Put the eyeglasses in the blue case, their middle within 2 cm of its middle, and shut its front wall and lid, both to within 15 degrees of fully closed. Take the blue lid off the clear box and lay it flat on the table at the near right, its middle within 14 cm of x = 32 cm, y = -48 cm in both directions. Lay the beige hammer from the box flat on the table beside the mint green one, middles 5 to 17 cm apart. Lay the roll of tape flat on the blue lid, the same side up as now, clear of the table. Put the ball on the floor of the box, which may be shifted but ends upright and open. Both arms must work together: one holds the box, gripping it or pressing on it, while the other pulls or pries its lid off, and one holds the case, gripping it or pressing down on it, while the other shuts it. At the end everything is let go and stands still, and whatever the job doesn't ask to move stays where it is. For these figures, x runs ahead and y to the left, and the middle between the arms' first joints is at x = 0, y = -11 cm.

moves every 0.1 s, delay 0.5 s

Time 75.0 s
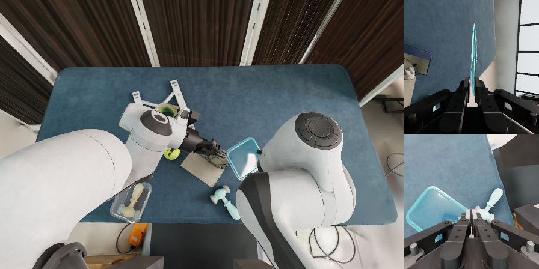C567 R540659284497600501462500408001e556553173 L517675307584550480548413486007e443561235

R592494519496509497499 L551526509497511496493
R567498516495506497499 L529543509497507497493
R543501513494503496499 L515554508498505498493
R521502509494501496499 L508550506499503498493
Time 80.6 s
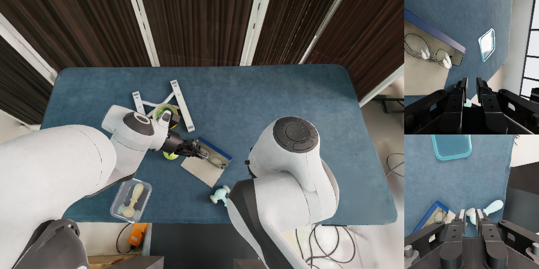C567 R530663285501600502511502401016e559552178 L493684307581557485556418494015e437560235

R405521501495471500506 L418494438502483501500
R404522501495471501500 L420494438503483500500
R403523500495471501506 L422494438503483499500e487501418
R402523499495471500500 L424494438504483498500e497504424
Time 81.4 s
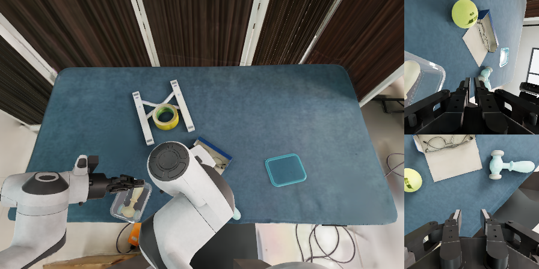C567 R479670278500600504566503425029e547550197 L441682282578559518557420516007e417550202

R430521502496479498500 L484527479501494497500
R457516504496488498500 L507544492
R480512506496494498500 L515542497496504499499
R493507506497497498500 L515536495494506500499
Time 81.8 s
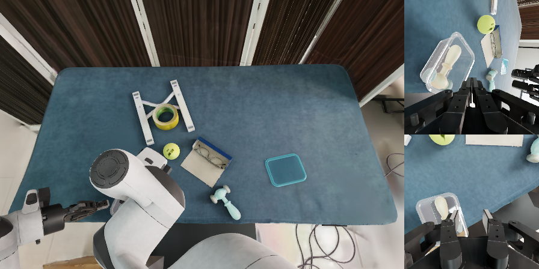C567 R452674275499600503586503449036e534553209 L415681265575556536550417524002e416551188

R497504504497498498500 L507525493494505501499
R498503504497499498500 L501513496497503501499
R497504504497499499500 L500506499
R496505502 L502503500
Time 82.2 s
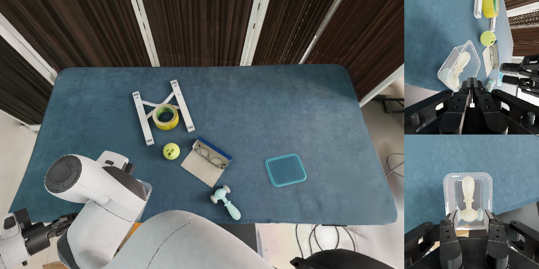C567 R431679274498600502595502467039e523558218 L408685261572550548544414524001e413551191

R495505500 L504503499
R496504498 L503503499
R498501497 L502504498
R499499498 L501503498
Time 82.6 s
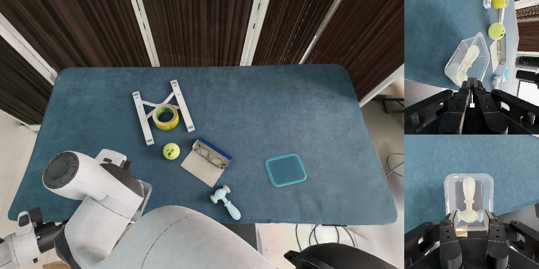C567 R432679275500600501595501469039e522559220 L409691259573552544545415526001e410551201

R501497498 L500503498
R501497499
R502497499
R502498499
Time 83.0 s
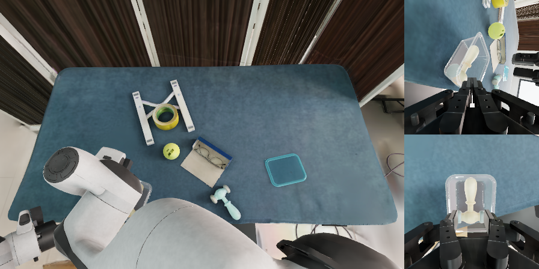C567 R431680276500600500595500469039e521560222 L410691260574553543546415526001e410551202

R502498499
R502498498
R502498498
R502498498
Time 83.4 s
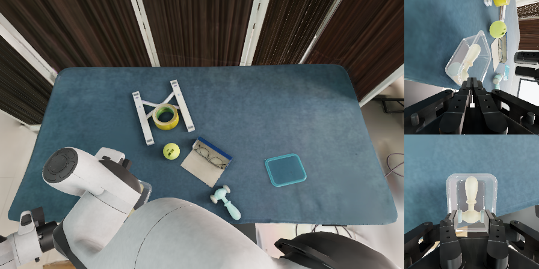C567 R430680275500600499595500469039e520560222 L410692259574553542546415526001e410551203

R502498498
R502499499
R502500499
R502501499
R502501499
R502501499
hold
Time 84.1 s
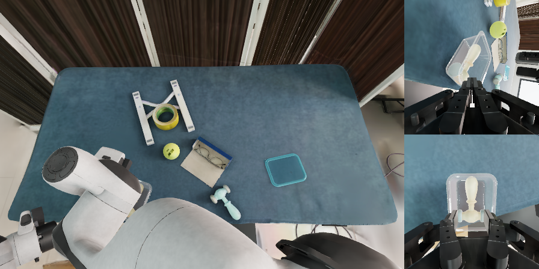C567 R430680275500600499595500469039e521560222 L410692259574553542546415526001e410551203

hold
hold
hold
hold
hold
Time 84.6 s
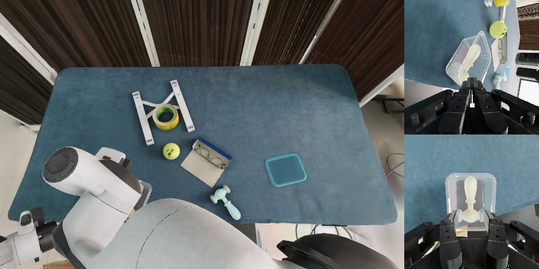C567 R431680275500600499595500469039e521560222 L410692259574553542546415526001e410551203

hold
R500517501 L509506505
R501534501 L519513510
R501549501500501500500 L519517507
R501560503 L516522499498502501499
R499560505 L509522493497502501499
R497557506 L503519492497501501499
R495547506 L501515493
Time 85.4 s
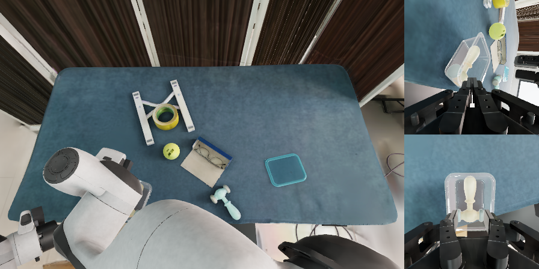C567 R431681275500600499595500469039e521560222 L410692261573552544545415526001e410552204

R494538505503501499500 L500512496
R493530505503501499500 L500508498
R492526505503501499500 L500506498
R493522505503501499500 L501505498
